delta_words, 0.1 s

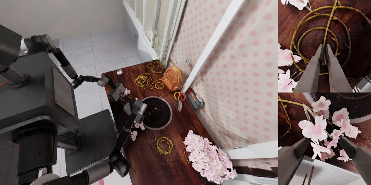R -37 894 303, -1 100 0, 77 1 -64, 55. L -143 951 496, 30 94 -17, -48 -1 -88, 4. Camera 971, 0 85 52, 100 0 0

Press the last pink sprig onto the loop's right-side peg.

R left 54 up 1 near 22 ccw 13 close 11 L right 2 away 3 tipaway 0 close 4
